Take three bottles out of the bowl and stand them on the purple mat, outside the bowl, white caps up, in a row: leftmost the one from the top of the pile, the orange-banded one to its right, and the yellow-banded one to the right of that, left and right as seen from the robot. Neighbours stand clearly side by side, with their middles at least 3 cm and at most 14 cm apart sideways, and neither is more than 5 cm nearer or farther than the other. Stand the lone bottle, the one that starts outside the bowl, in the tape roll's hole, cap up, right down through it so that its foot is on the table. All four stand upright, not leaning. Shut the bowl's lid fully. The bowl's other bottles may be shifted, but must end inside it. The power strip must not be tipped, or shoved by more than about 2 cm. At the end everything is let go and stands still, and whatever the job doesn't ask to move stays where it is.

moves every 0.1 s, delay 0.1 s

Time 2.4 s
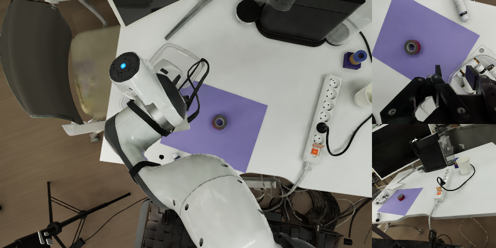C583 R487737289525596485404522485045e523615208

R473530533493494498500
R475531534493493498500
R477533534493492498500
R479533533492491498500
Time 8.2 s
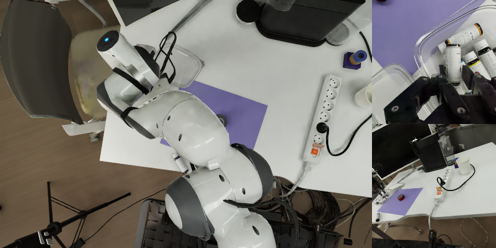C583 R473777309530592475411518457034e513654241

hold
R499501500499500500467
R499501500499500500467
R499501500499500500471
R499501500499500500478
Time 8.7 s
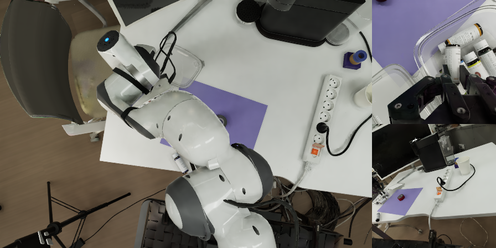C583 R473777309530592475411518457022e513654241

R499499500499500500479
R499497500499500500479
R499484500
R500472500
R501460500
R502453499
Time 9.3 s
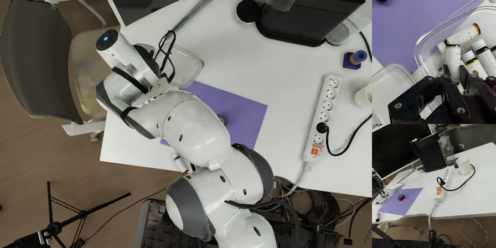C583 R473774309530592475411517458022e513653240

R502463497
R501476494
R501489492
R502496491497500501490
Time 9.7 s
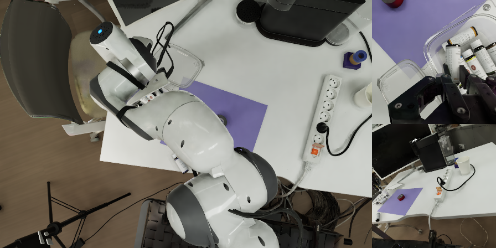C583 R473764311531592477411519458022e514649239

R502497492497500501490
R501496493497500501490
R501495495
R501495497
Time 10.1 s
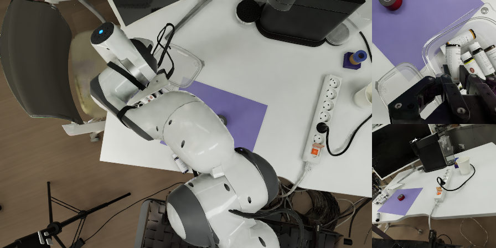C583 R473765309530592475411518458022e514648238

R502496498
R502498499
hold
R501501501
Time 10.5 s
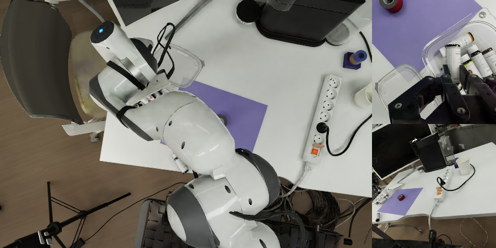C583 R473763309530592474411517458022e514647238

R501502501
hold
hold
R498501501
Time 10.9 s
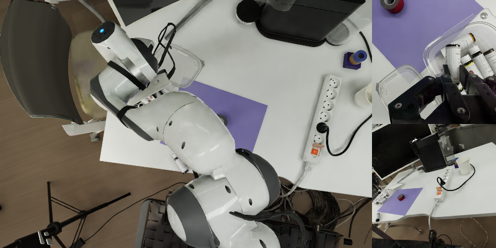C583 R473763309530592474411517458021e514647238

R498501501
R498501501
R498501501
R499501501
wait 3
R500496501502495507490
R500492500504490513490
R504488496506486518490
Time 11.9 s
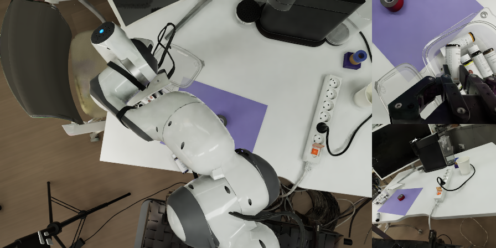C583 R473764309528593476412515455021e515646237

R509484489506485521490
R514484481506484522490
R516485476507483522490
R517487471507483521490
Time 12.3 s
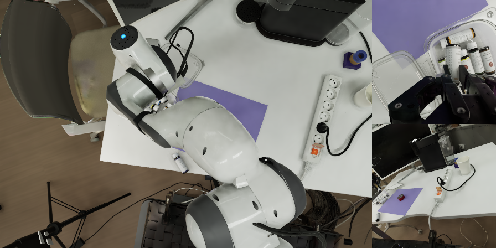C583 R474761310511598484418500443021e524637233

R517489468508482521490
R518490466508482521490
R518491466508482521490
R520492465508483521490
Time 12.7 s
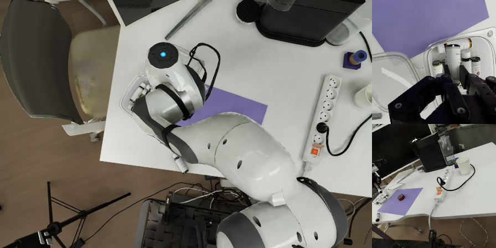C583 R479759304490599491430487430021e537628226

R520493466509483521490
R520494467509483521490
R519494468510483521490
R517495469510483522490
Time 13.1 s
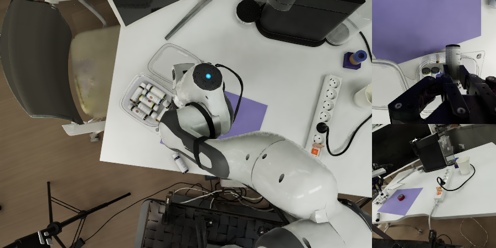C583 R486759294471595493447478418021e551625219

R513496471510483524490
R510497474510483525490
R508497478510483526490
R506496482510484527490
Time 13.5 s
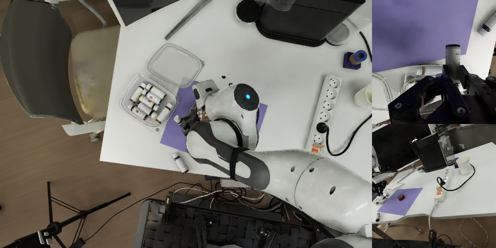C583 R495762283454589491467474409021e568628212

R505495484511484527490
R505495485511483527490
R505495487511483527490
R506495490511483527490
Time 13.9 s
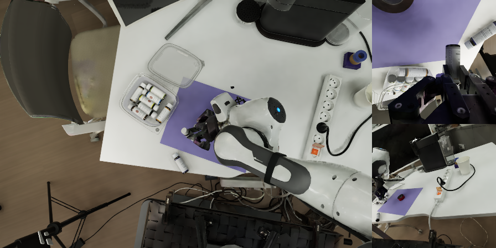C583 R499765274436576488488474404021e587640205

R507498493511483526490
R508501497512483526490
R508503500512483525490
R507505503511484525490
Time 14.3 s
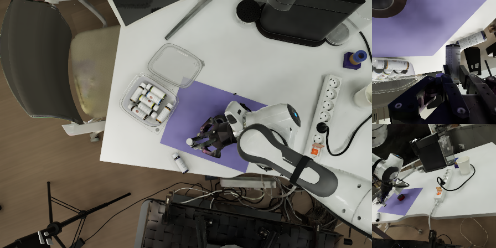C583 R502767267422559480510480403021e600656198

R506506505511484525490
R505510509510487520490
R504512512509490515490
R503512513507493510490
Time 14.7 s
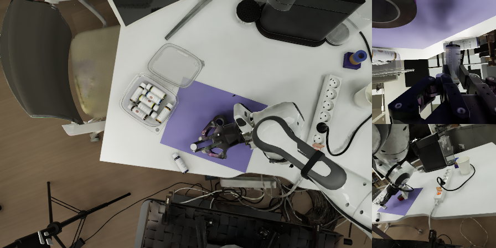C583 R503770264414542471527491404021e606672197

R502511512506494507490
R503509511506494505490
R504506510505495503490
R505505510505497501490
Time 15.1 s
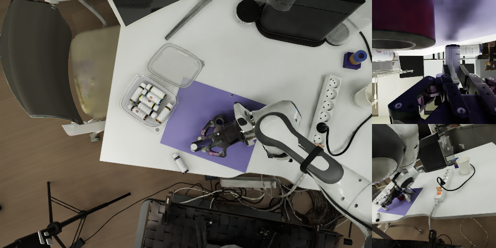C583 R503774264412535468532496405021e606680198

R505506510505498500490e497503507
R506506508504498500490e497500507
R505506509504498499490
R505505509504498499490
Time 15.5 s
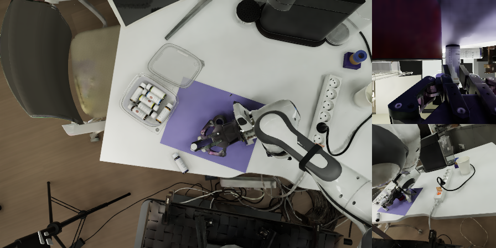C583 R503775265412534468533497406021e606682199

R505505509504499499490
R505504509504499499490
R505504509503499499490
R505504509503499499490
